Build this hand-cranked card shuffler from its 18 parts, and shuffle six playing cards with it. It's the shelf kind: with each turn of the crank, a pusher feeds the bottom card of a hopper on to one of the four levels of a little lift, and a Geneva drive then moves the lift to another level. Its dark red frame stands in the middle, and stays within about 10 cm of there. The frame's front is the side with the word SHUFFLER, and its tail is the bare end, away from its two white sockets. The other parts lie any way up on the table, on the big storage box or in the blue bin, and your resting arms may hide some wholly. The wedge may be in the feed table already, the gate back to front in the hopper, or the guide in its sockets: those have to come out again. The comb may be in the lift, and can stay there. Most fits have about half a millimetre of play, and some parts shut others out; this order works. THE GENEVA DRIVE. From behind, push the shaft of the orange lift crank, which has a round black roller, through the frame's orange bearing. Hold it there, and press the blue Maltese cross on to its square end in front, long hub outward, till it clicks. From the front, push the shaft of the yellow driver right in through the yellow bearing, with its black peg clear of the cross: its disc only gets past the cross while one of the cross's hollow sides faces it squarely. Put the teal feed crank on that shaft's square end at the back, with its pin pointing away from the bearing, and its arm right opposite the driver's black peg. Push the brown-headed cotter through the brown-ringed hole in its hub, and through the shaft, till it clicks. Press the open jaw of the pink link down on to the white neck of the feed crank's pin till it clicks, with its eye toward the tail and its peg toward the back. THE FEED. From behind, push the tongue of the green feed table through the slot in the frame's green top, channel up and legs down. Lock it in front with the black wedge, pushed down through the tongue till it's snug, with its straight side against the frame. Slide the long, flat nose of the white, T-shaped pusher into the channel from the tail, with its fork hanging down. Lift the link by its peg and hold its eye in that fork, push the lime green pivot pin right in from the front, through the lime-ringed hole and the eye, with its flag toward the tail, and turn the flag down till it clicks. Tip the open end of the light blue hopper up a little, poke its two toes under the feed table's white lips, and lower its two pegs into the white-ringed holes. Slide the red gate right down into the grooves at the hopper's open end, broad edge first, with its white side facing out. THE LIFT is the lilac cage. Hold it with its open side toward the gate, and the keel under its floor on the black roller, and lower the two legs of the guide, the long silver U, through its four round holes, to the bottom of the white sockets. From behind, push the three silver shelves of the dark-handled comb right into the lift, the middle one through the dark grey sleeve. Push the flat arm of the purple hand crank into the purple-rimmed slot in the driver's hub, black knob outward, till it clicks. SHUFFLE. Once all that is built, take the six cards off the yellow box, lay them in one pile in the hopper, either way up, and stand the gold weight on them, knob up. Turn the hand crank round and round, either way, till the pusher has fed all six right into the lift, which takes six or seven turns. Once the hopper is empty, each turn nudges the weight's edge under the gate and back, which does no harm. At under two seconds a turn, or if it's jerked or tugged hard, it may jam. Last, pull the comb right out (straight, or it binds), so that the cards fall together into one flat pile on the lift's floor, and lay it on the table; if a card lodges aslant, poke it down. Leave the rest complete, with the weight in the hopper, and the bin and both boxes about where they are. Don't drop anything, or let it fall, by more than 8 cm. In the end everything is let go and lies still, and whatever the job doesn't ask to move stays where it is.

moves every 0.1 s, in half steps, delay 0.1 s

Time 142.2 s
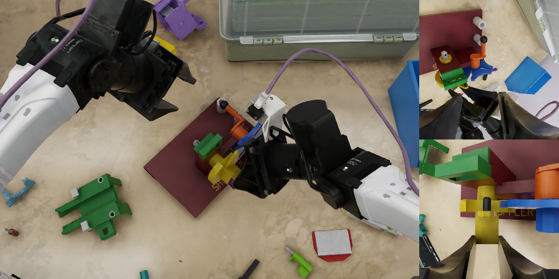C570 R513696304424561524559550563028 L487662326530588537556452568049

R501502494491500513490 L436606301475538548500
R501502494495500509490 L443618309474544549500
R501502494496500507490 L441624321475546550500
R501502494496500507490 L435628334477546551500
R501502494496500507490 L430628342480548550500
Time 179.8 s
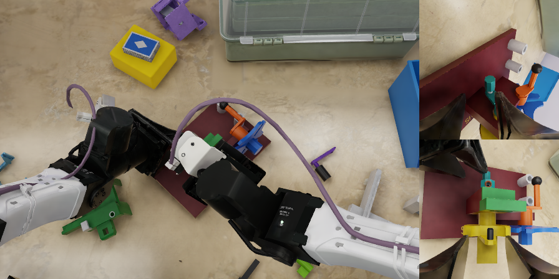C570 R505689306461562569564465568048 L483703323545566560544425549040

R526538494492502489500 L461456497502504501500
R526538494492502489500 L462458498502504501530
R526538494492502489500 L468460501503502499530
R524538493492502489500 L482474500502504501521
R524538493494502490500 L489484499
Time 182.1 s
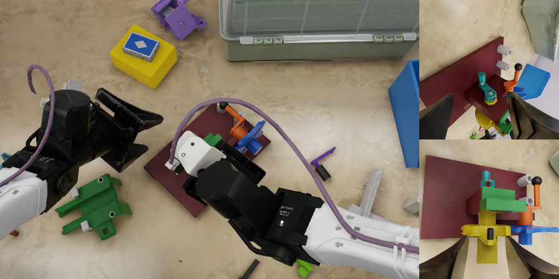C570 R505689306461562569564465568048 L470690326544566562545425548070

R510440460 L402396514498488521500
R495410454502500505500 L399396503497486523500
R461400459500494516500 L396402483494484524500
R437408464498488521500 L394404469491482525500
R391430467492478528500 L394406453490480527500
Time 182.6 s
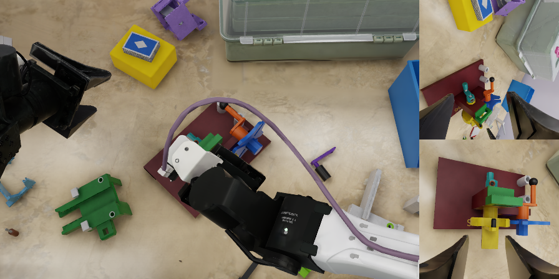C570 R503680301460562567563465570048 L451663332530564571546425548070

R350446463486468535500 L396406440489478528500
R319470460485458537500 L402408425492476528500
R308478461485456542500 L407408414493476526500
R304476459487454545491 L426426418495480522500
R301468457489452551491 L444444427494482520500
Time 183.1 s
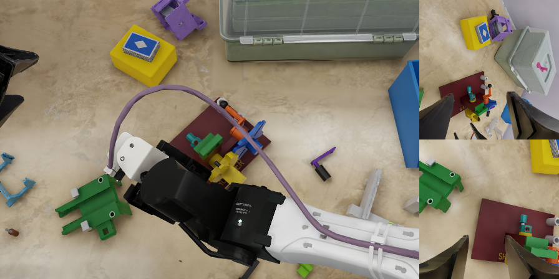C570 R477677299440560554553479582046 L432637323510562577549429551070

R300470450491448552493 L466478448491488513500
R304474443492446553500 L478498465488492510500
R308482436495444552500 L483510484488494505500
R313488430497442553500 L488512493491496504500
R324502427499444549500 L491510500494496503500
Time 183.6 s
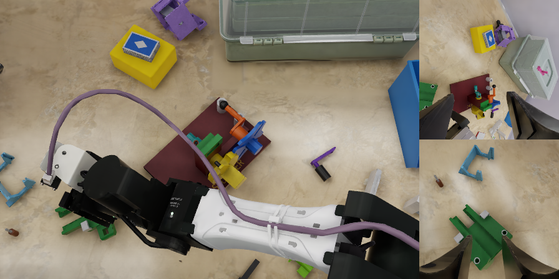C570 R444684294418548532534495594039 L427630314501563578550433554070

R334514425500446547500 L491508504
R355524427501452541500 L491508504
R373530432502458535500 L492506507
R406508443503470529500 L492506507
R429484455504478522500 L494504506
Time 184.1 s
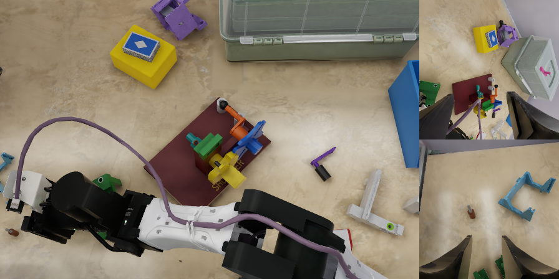C570 R418701287407535509511503599039 L426630313500564577550434556070

R454456462505484521500 L497504505
R464440470506488519500
R474444472505490516500
R478452473504490514500
R481456472504490514500
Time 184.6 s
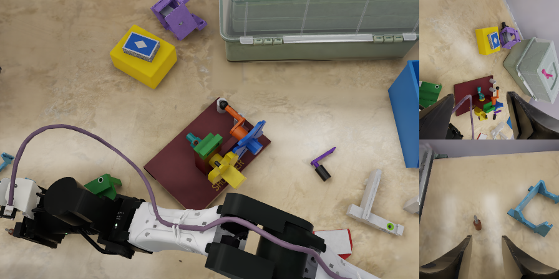C570 R413703286405531506507504600039 L425631314499565576550435557070

R481456472504490514500
R482458474505490512500
R487466482502494508500
R493474492502496505500
R499486502
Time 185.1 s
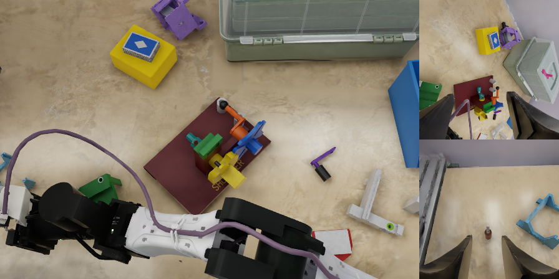C570 R411699281404526501502502600039 L425631314499565576550435557070

R502490505
R502492508
R502492508
R502492508
R502492508
R502492508
R502492505
R501492503
R501492503
R501492503
R501492503
R500494500
R500496500
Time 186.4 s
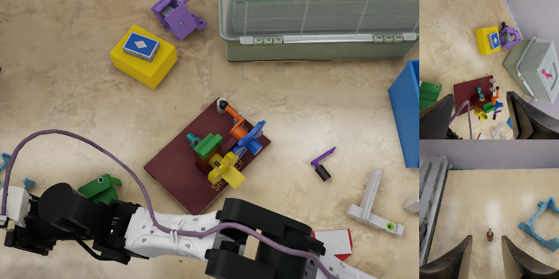C570 R410698281403526501501502600039 L425631314499565576550435557070

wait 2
R501504498
R501504498
R502516510500496496500
R502526522500492491500
R503526520499490493500
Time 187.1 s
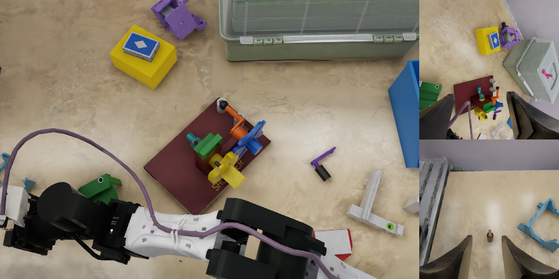C570 R410697281403526500500502600039 L425631314499565576550435557070

R495536518499492493500
R491556509498494492500
R485568499498494490500
R484582496497494489500
R495598493497496485500
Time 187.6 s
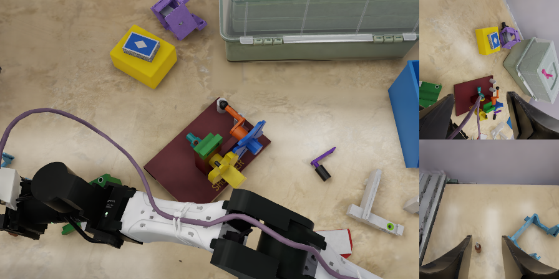C570 R408690286402521498498500600039 L425631314499565576550435557070

R498598487495496484500
R497588485496496486500
R490578481498496492500
R489574478498494492500
R492576477498494492500
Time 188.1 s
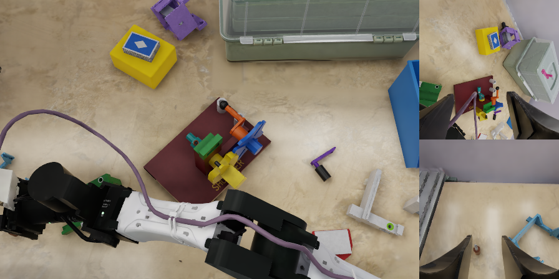C570 R406693286403522497498500600039 L425631314499565576550435557070

R494576477498494492500
R497574476498496490500
R498572478498496490500
R498572478498496492500
R498572478498496492500
R498566478498496492500
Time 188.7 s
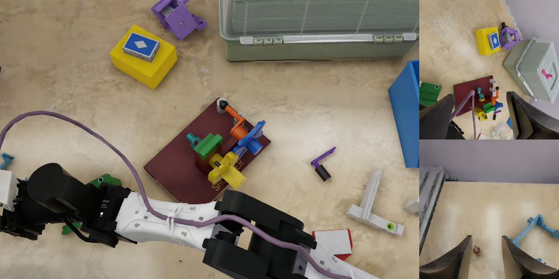C570 R406695286403523497497501600039 L425631314499565576550435557070

R500548484498498495500
R499518493
R499492502
R499486506
R501490507
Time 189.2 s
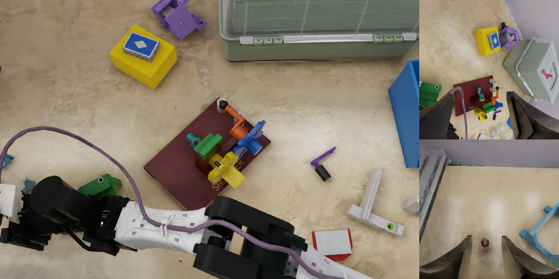C570 R405704283404527495495502600039 L425631314499565576550435557070

R502492505
R502494505
R502496505
R502496505
R502496505
R502496505
R502496505
R503496504
R503496504
R501496503
R502496501
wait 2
R502496501500500500461
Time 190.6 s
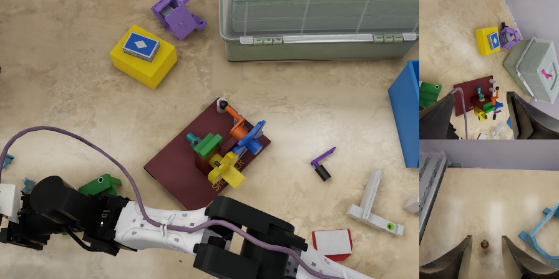C570 R405703283404526495495502600039 L425631314499565576550435557070

R502496501500500500461
R502496501500500500476
hold
hold
hold
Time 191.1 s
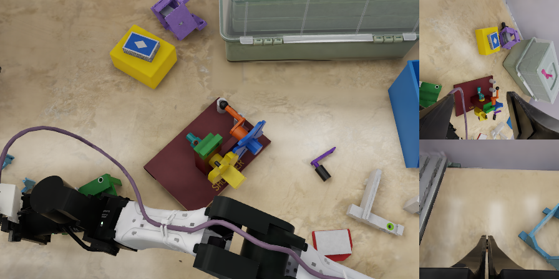C570 R405703283403526495495502600004 L425631314499565576550435557070

R501476498
R501456498
R501458498
R500466500
R499484502
R500504500
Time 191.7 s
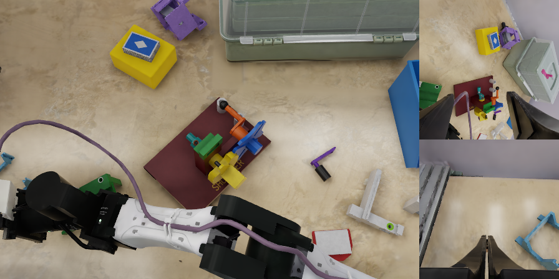C570 R405697283403524495495501600004 L425631314499565576550435557070

R500510500
R500508500
R499506502
R497504501
hold
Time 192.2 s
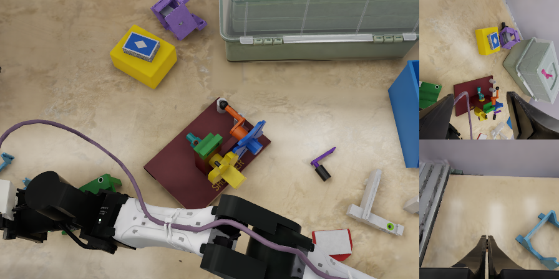C570 R406697283404526495495502600004 L425631314499565576550435557070

hold
hold
hold
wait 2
R499504502
R500508500
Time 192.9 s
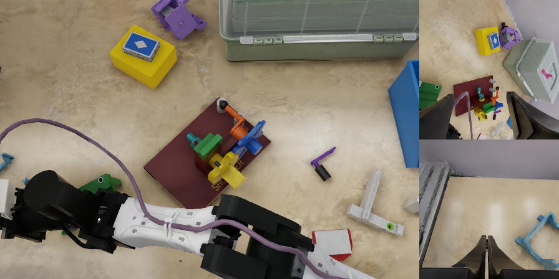C570 R405696283403525495495501600004 L425631314499565576550435557070

R500510500
R501510498
R500510500
R500508500
R500510500
R500510500
R500508500
R500508500
R500506500
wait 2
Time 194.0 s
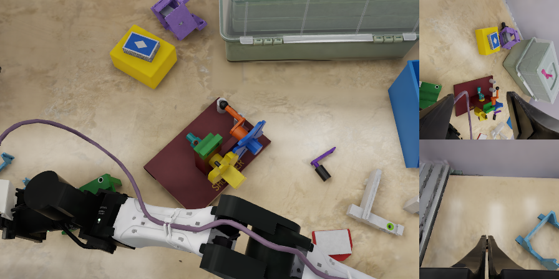C570 R405697283404526495495502600004 L425631314499565576550435557070

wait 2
R503490504498502499497 L491510500496498500500
R504482505495502497497 L479522500488494501500
R518454526480510494497 L446554494466484500500
R533424545467518494497 L416586487445474500500
R554386574450528496497 L392608469428466498500
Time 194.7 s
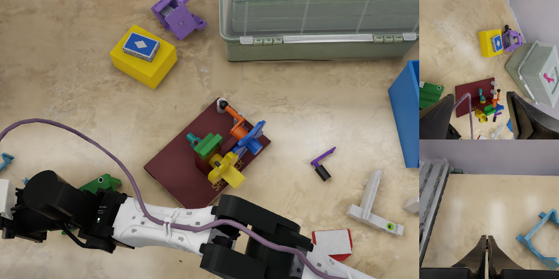C570 R406698283404528495496505600004 L421634315495569572547438562070

R571340597440538502497 L383614451420464496500
R585310604434544510497 L392604443425468492500
R598312597433544512497 L407578437435474490500
R611346582426544511497 L439548445454486493500
R616382571422542506497 L465532454466496496500
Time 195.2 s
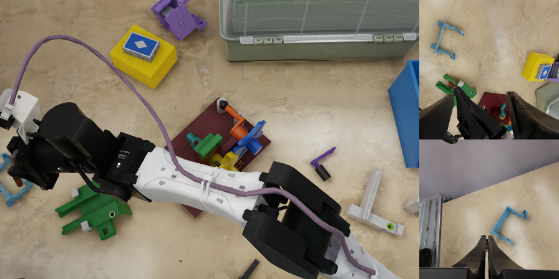C570 R418674304404525510519535592004 L399654312487593536526469591070

R624406561418542506497 L496514478486514501500
R627408559418542509497 L511500501502526505500
R636404552418544513497 L529492531521550516500
R640394547420546519497 L544486558537570524500
R644392540420546523497 L571476572550588534500
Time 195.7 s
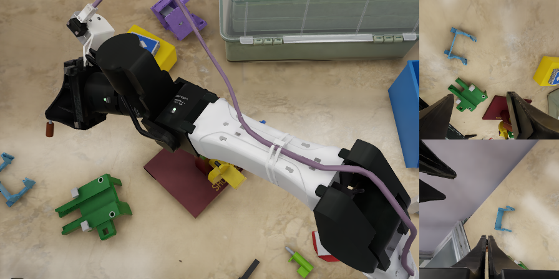C570 R440656321408527526538571560004 L397657312487593534535473590070

R647398535419548525497 L585462579561598539500
R653408527421548528497 L591452576568600543500
R655418519420548530497 L596448571569598546500
R645434509430542529497 L601442565570596547473
R630442503440538527497 L607438559574594548473
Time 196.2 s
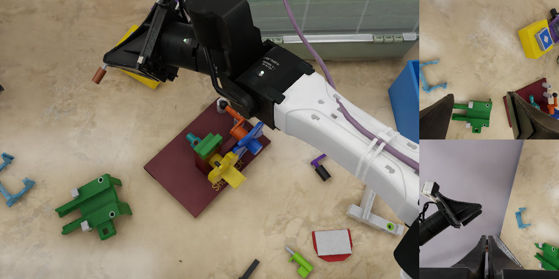C570 R468636332414527544536592513004 L413654323498574567581462544066

R592464493455526521497 L612430546577590550481
R563484484465516515497 L615424534582588550500
R534502479476508507497 L620416521586584551500
R520514479482502504497 L621410510589582550500
R512514477486500501497 L624408496594576548500
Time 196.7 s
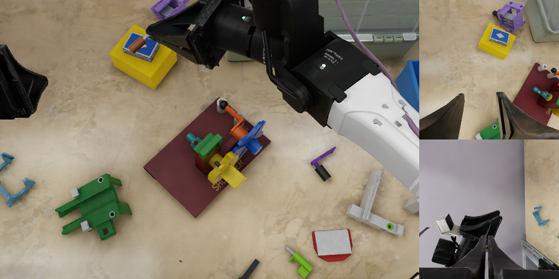C570 R482628335419526553525596490004 L435645329525544587597482482044

R511510479490498502497 L624404484597572547500
R511504479493498501497 L623404468600566542500
R511504479493498501497 L622400458602562538500
R511500483 L618414454591554528500
R508496489 L615428455579548522500
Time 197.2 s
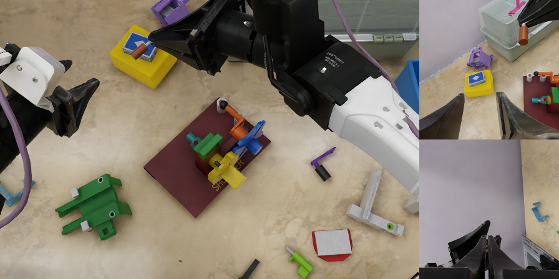C570 R482630333419528551525596486004 L459633323557508582578524443044

R504498493 L587450474556532514500
R503504499 L561466492536518508500
R501508503 L529480504520506504500
R500506504 L514492508512502504500
R498502504 L503494504508500502500
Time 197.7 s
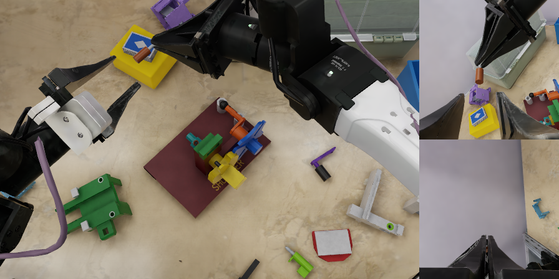C570 R483629331419528551524596485004 L474627319572492569564545438044

L501496503
hold
hold
L501504503
L501506503
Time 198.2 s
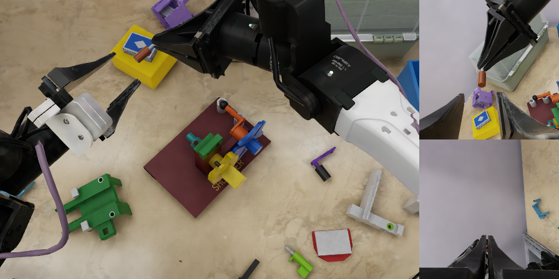C570 R484629332419528551524596485004 L474625319572490569564548440044

L502506501
hold
hold
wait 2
L507486504504500502500
L513474509510502503500
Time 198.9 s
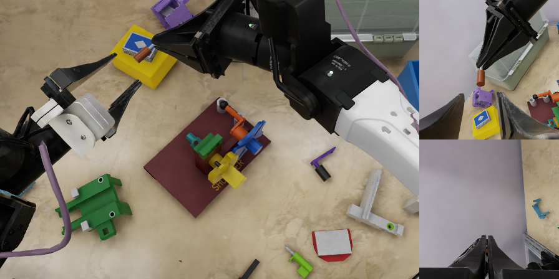C570 R484629332419528551524596485004 L475626319572490569564548440044

L518472517510500503500
L516466520511500501500
L514460516510498498500
L510458512511498497500
R500496500 L507466508508498498500
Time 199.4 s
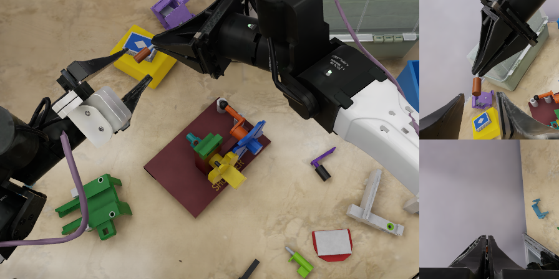C570 R483630332419529551524596485004 L478628322573492568562550439044

R500496500 L505472507506500497500
R500496500 L505478507
R502496501 L508480506504500497500
R502496501 L505478503
L504476502
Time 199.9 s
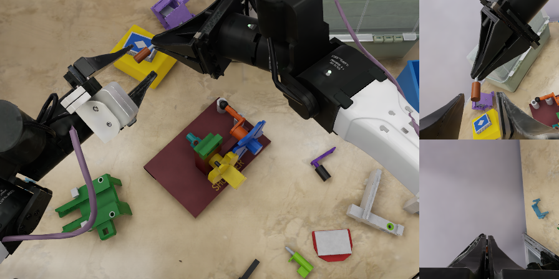C570 R483630332419529551524596485004 L480628324573493568562550439044

R500496500 L499472502
L499472502505500498500
R500496500 L499472502505500498500
L499472502505500498500
L500476500
R500496500 L500488500
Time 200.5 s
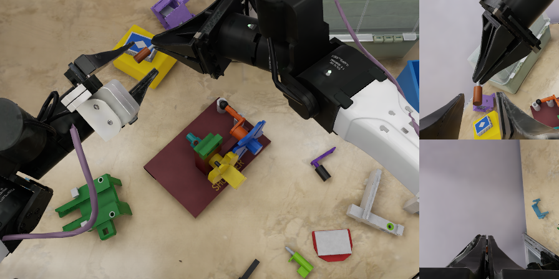C570 R483630332419529551524596485004 L480626324573491568562551440044

hold
hold
hold
hold
L500502500498500499460
L500502500498500499460
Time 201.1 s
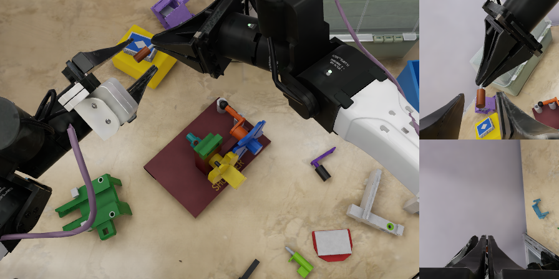C570 R483630332419529551524596485004 L480625324573490568562551441037

L500502500498500499470
L500502500500500500490
L500502500500500500490
L498502499500500500490
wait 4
R500500500500500500520 L500502500
R500500500500500500520
R500500500500500500517
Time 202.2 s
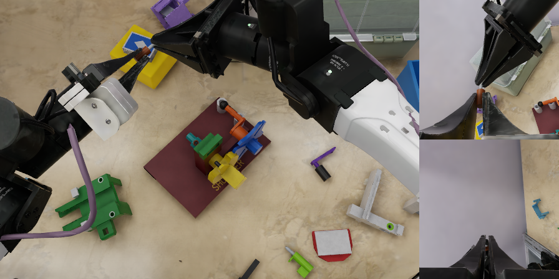C570 R483629332419529551524596485013 L480625324573490568562551441011

hold
R519496485
R539490469498498499500
R561486458
R580488447497498496500
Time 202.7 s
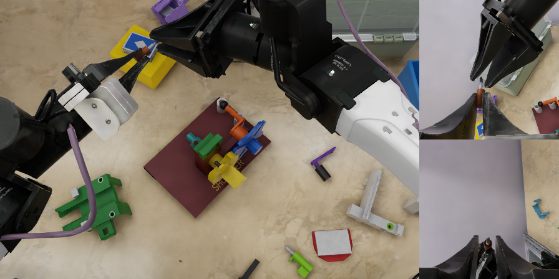C570 R485628331419528551524596485023 L480625324573490568562551441011

R587536447492498482500 L508536506462498491490
R586590449487498466500 L516568513426496481490
R581654455477500449500 L523594517394490473490
R579694458471500439500 L526602514379484467490
R580706456468500437540 L524600502376476468490
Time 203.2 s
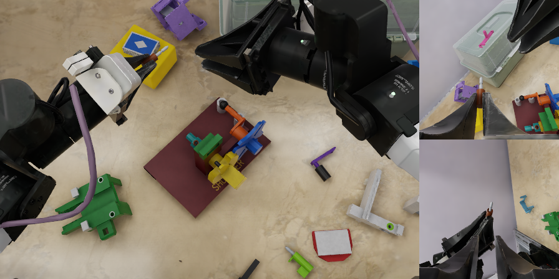C570 R500632324424537553532593482023 L482633327571505570566528431011

R584700454469498438540 L523596492376470468490
R580668452475498446540 L518592483379462472490
R572640450478496452529 L515588476381456473490
R555598457485496465524 L512586470383448476490
R542572464488494476512 L507582465384444479490
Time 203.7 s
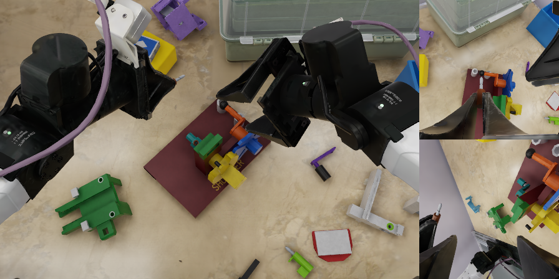C570 R512660319440566545558575468083 L486649328562542566578470446011

R531550471491496484500 L505576462389436484490
R527540476493496487500 L500572457391432487490
R521534477494498490500 L497570455396424495490
R518532478494498490500 L493568453398420500490
R518530478493498492500 L493568458407418505490
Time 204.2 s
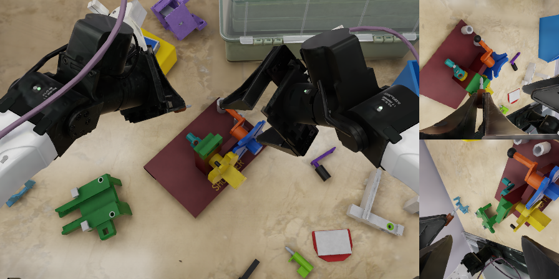C570 R514664317443570543562571467089 L488662324545574549584446505011

R518530478493498492500 L493568462414416509490
R515526481493498492500 L493574467429426514490
R511516488496498495500 L494578469440438518490
R505506496 L495570479460458515490
L499560488476474510490
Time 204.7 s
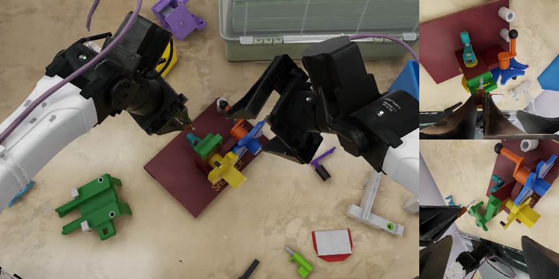C570 R517667315445573540565568466089 L488676321525593527572464559011

L501544494487484507490
L499542493490492506490
L500540491492494507490
L498538490492498507490
L497528489493498505490
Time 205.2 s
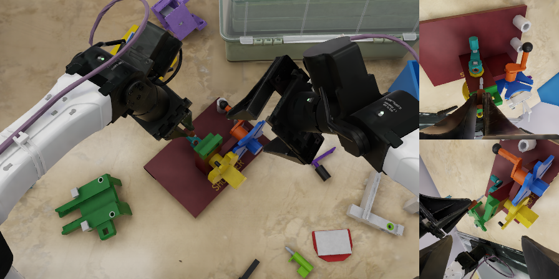C570 R517668315445573540565567466089 L489682321521595523567469567011

L497520489494498506490
L497516489494498506490
L497516489494498506490
L496516486494500506490
L496516486494500506490
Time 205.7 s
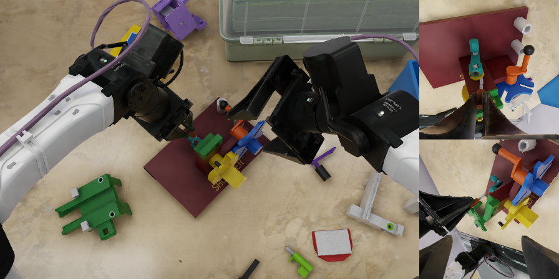C570 R517668315445573540565567466089 L489683321521595523567469568011

L496514486493500505490
L496510491495500504490
L495506493
L495502493
L495500493
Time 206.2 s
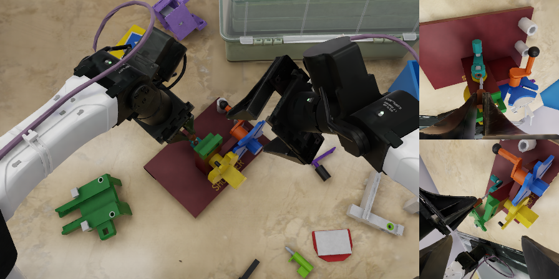C570 R517668315445573540565567466089 L489685321520596522567471568011

L497500494
L497500496
hold
hold
hold
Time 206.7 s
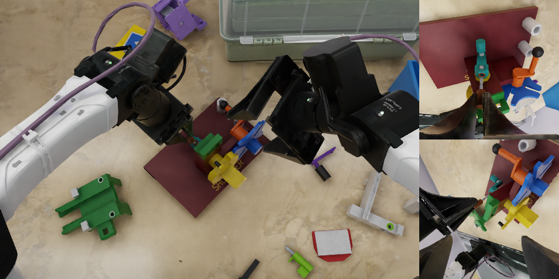C570 R517668315445573540565567466089 L488686320519596520568473568011

hold
L500500500
L500502500500498500490
L502504501
L504502505
L504504505
L504506505
L505508507
L505508507
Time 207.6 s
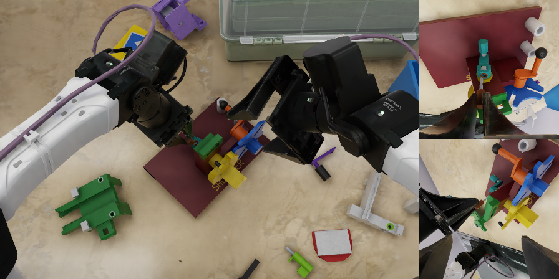C570 R517668315445573540565567466089 L488686319518596519568474569011

L506508510
L506508510
L508506511
L508506511
L508506511
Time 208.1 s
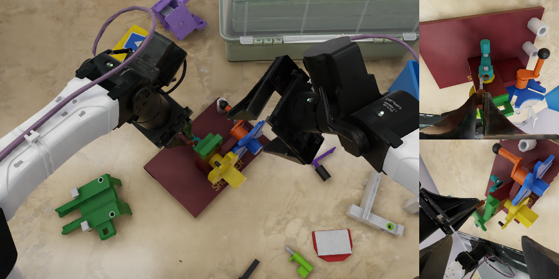C570 R517668314445573540565568466089 L488687319518597519568474569011

L508504511
L507502508
L507502508
L507502508
L507502508
L503500506
L501496503
L503494506
L506492510505498498490
L508492511
L507492513
L507494513
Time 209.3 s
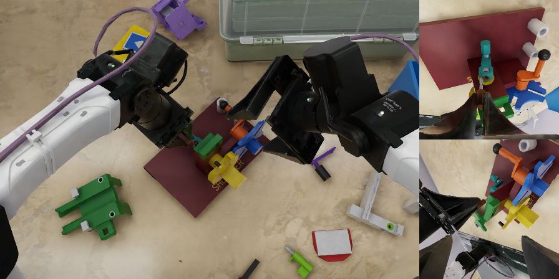C570 R517668315445573540565568466089 L488688319517597519568474569011

L507496513
L508498511
L508498511
L508498511
L507498513
L507498513
L508498511
L508498511
L507498513
L508498511
L508498511
L503498506503498499490
L501498503
L503494506
L506490510505496498490
L507492513505496498490
L507492513505496498490
L507494513505498498490
L507496513506498497490
L507498513506498497490
L507498513506498497490
L507498513506498497490
L507498513506498497490
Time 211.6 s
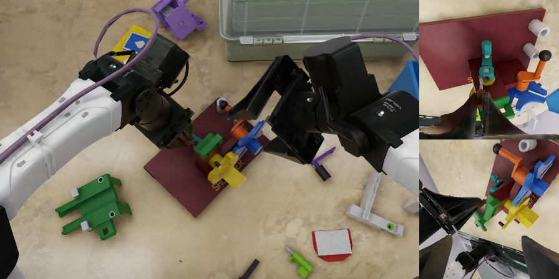C570 R517668315445573540565568466089 L488688319516597519567475569011

L507496513506498497490
L507496513506498497490
L509494514506498497490
L509492514505498496490
L509492514505498496490
